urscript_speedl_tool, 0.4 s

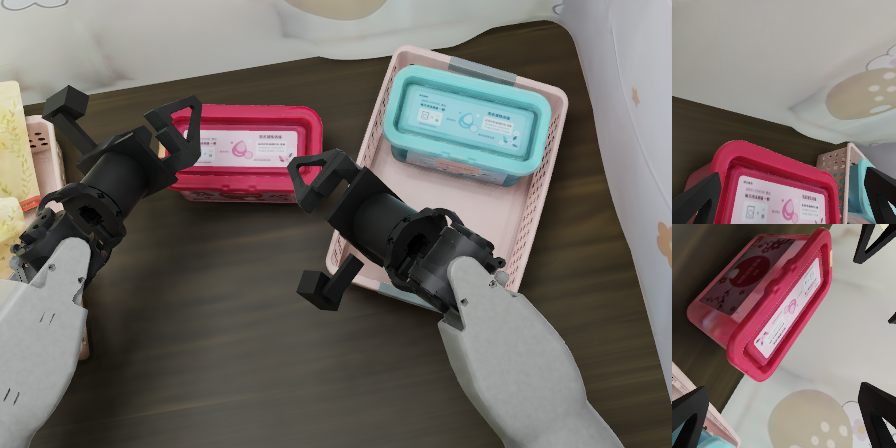R -13 1086 355, -58 58 57, -55 -80 25, 89. L -181 1087 429, 38 44 81, 70 -71 6, 90. Camera 1257, 0 96 28, 100 0 0

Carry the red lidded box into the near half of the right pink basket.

speedl(in_tool([0.012, 0.008, 0.009, -0.02, 0.04, -0.01]), a=5) # right
rq_move(3) # right
speedl(in_tool([0.008, -0.008, -0.007, 0.01, 0.02, -0.02]), a=5) # left
rq_move(2) # left
